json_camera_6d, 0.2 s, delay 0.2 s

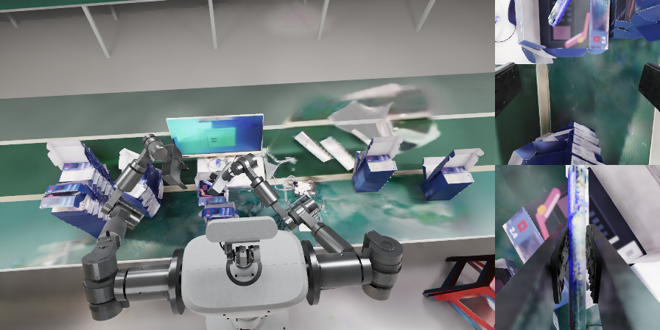R -173 105 1502, -41 29 87, 48 -74 47, 12. L -301 63 1405, 26 50 83, 5 85 -53, 94. Camera 1556, -1 -53 -85
{"right": {"position": [-0.173, 0.105, 1.502], "rotation": [-0.779, -0.605, -0.164, 0.476, -0.742, 0.472], "gripper": 0.012}, "left": {"position": [-0.301, 0.063, 1.405], "rotation": [0.964, -0.179, -0.195, 0.050, 0.847, -0.530], "gripper": 0.094}}

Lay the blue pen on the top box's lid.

{"right": {"position": [-0.183, 0.111, 1.524], "rotation": [-0.781, -0.602, -0.166, 0.473, -0.744, 0.472], "gripper": 0.000}, "left": {"position": [-0.299, 0.066, 1.407], "rotation": [0.964, -0.179, -0.197, 0.049, 0.846, -0.531], "gripper": 0.094}}
